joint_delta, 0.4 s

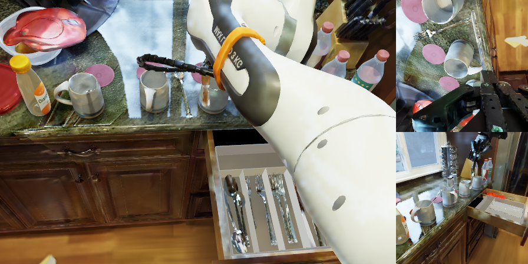R joints 1 -16 10 -123 22 123 -86, 528 163 490, 21 30 -93, -98 9 -19, 3. Camera -27 197 1091, 54 -4 -84, 7 -99 9

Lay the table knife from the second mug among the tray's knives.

R455457496432456498615497
